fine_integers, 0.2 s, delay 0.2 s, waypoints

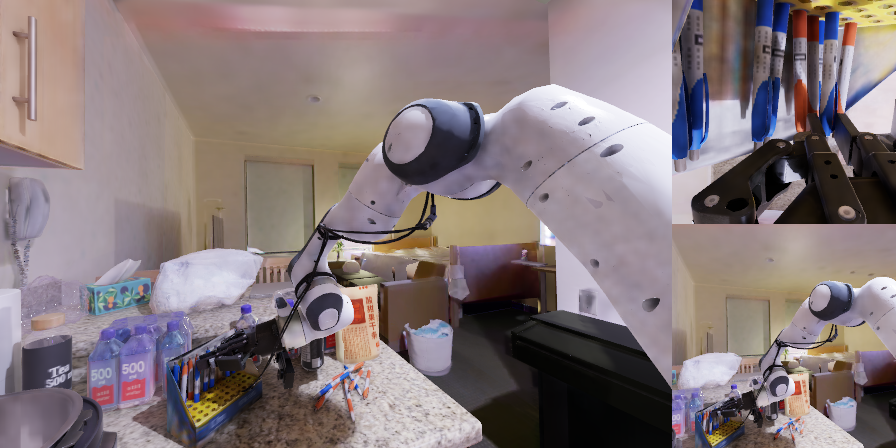R 709 141 128, 44 87 -23, -90 43 -8, 16. Camera 113 326 417, 70 -71 1, -71 -70 -2
70915,14111,12784,-10355,15435,7238,1644

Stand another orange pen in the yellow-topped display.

67364,9172,15784,-11974,16939,6032,2350
